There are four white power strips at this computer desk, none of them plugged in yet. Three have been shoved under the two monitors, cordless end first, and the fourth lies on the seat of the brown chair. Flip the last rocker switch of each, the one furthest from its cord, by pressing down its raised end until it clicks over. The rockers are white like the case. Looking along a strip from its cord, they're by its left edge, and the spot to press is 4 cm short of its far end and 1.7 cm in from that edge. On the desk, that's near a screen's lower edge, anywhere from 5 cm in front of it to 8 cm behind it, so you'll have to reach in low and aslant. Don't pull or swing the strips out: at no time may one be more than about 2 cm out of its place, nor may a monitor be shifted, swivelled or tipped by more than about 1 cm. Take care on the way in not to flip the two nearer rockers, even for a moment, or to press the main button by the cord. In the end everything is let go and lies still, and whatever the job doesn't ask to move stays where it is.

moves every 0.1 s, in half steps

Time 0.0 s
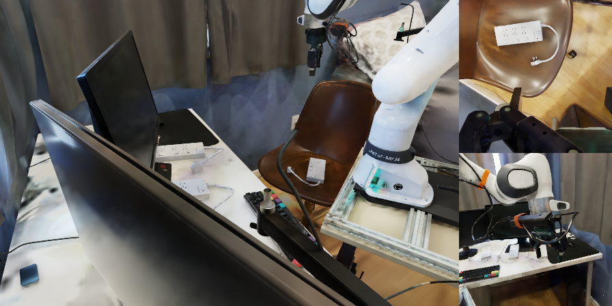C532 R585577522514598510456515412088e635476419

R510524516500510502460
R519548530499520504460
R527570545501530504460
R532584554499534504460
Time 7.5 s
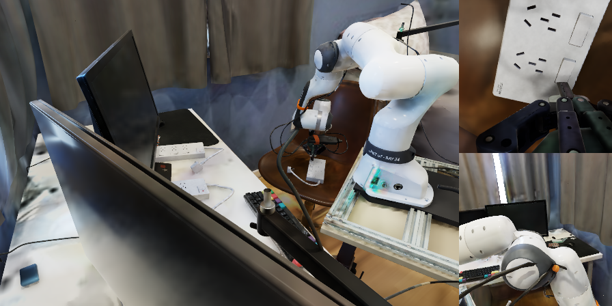C532 R617712578501600502400500507000e605556510

R500510486
R500482486
R493442483
R485404479
R470364471
R457336463
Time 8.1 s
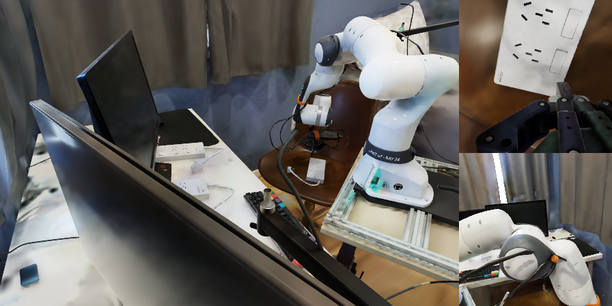C532 R616704580500600503400500507000e605549510

R462366457494502501500
R454366444492504499500
R452366433490504498500
R443358426490504498500
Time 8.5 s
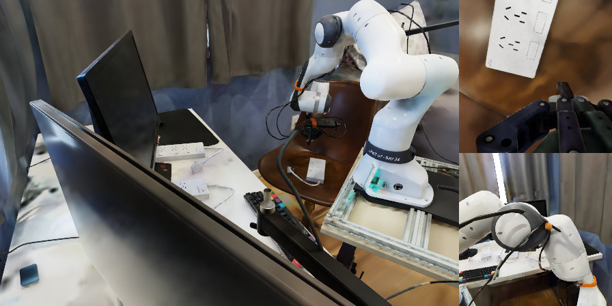C532 R608687578499600504400499507000e601532506

R434348422490504496500
R453380429490504496500
R449380427490504496500
R448380423490504496500
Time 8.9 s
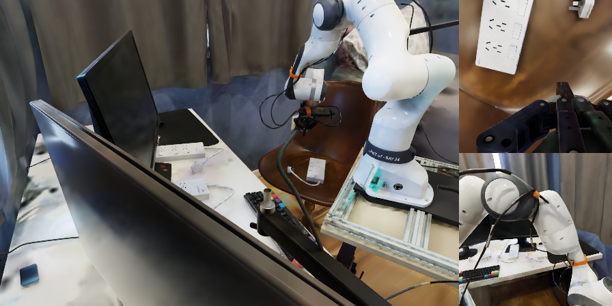C532 R598670574499600504400498507000e595517498

R438372421490504496500
R426362417490504496500
R417360415490504496500
R445394426492504497500
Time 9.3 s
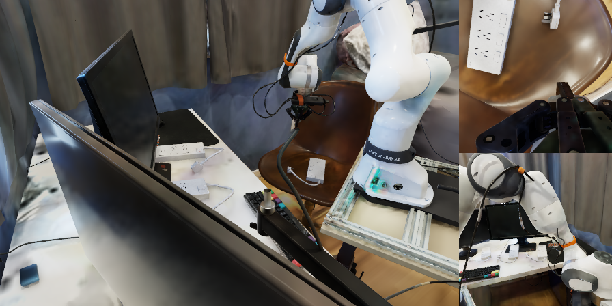C532 R585654569499600503400498507000e590505488

R448398424492504497500
R446400422492504497500
R436390419491504494500
R419382416492504497500
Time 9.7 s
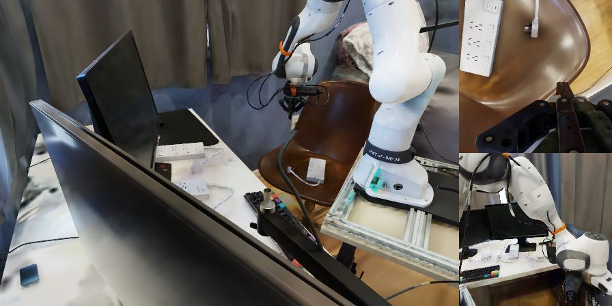C532 R573641563499600503400498507000e588496478

R411376414492504497500
R443408426492504497500
R481442442493504495500
R515472458493506495500
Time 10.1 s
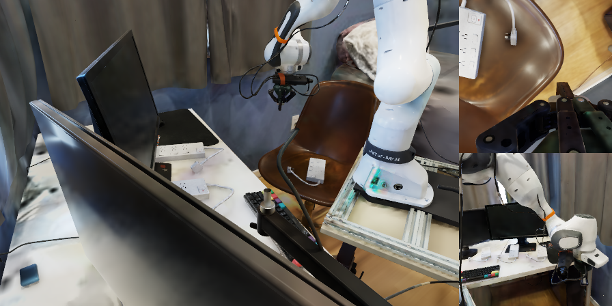C532 R560628557497600503400497506000e589489469

R532490467493506493500
R531496471493506493500
R523494471495504493500
R512490476497502495500
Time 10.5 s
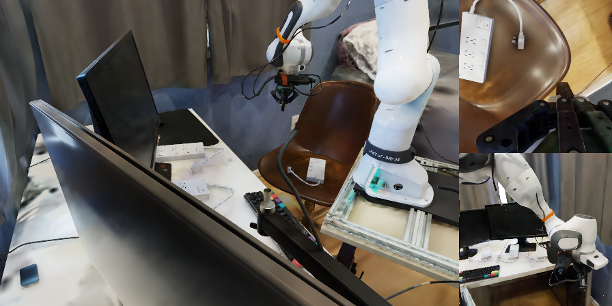C532 R564629555500600501400500508000e590488468

R505488483
R500490488
R499494496
hold
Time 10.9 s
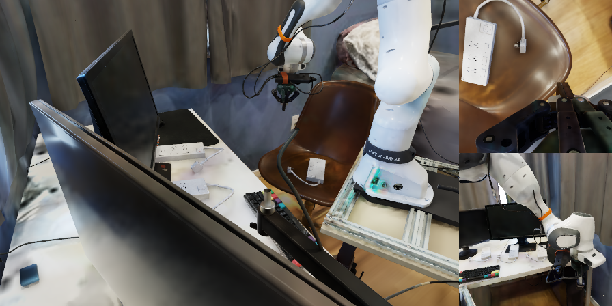C532 R564627553500600500400500509000e591487466

R502502502
R501504504
R499504504
R499504504
R499504504
R499504504
R499504504
R499504504
R495504503500500500500e497504504
R488506498497504504500e495504503
R475508490497506506500e493504503
R459512477494512511500e490504500
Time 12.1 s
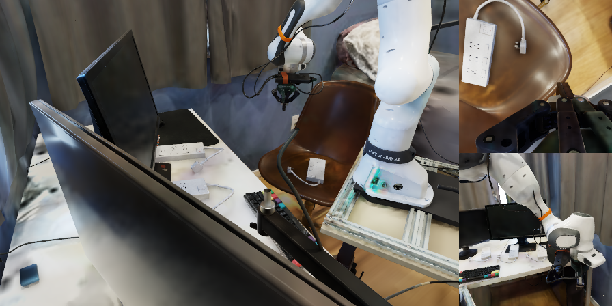C532 R564627552500600500400500510000e591487466

R439514464489518516500e488504500
R421516451487522520500e486506498
R410518443484524524500e484506497
R400518433482528525500e483506495
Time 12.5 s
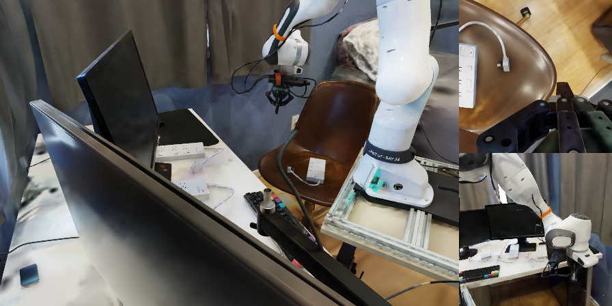C532 R553629546490599494402492519000e589487465

R393516426479532529500e483506495
R388516419477534531500e481504493
R382512414475538530500e481504491
R379510409472538532500e479504491
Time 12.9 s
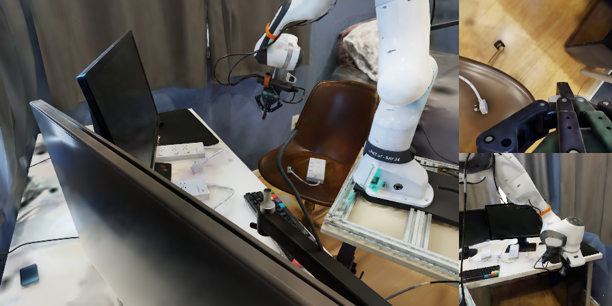C532 R537631534474596486409481536000e586488464

R375506407470540532500e479504491
R374502404470542532500e480504489
R374500402469544531500e480504489
R376496403467546531500e480504487
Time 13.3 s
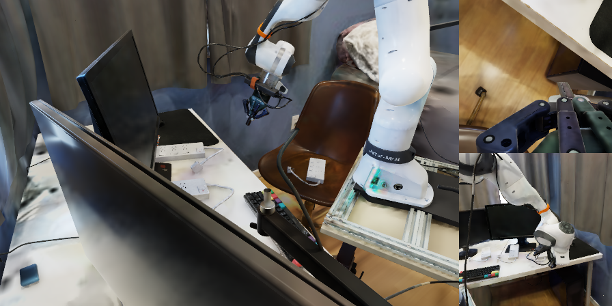C532 R517631519456587479422474557000e583488462

R380494403465546529500e480504487
R386490406465546529500e480504487
R393488410463546526500e482504487
R401486413464546524500e482504487
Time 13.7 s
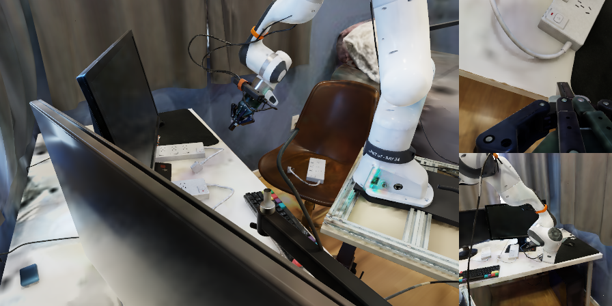C532 R499629504439575476440475576000e580489459

R408486418464544522500e484504487
R415486425466544521500e484504487
R422486430467542519500e484504487
R431488436467540517500e486504488
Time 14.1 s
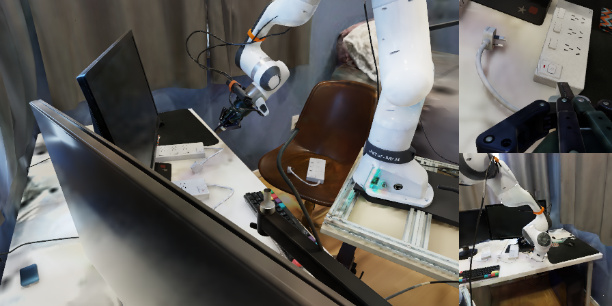C532 R486626492426564478458483589000e577489457

R441490442469538515500e488504488
R450492449471536514500e487504490
R458494457474532510500e489504490
R467496464478528509500e491502492
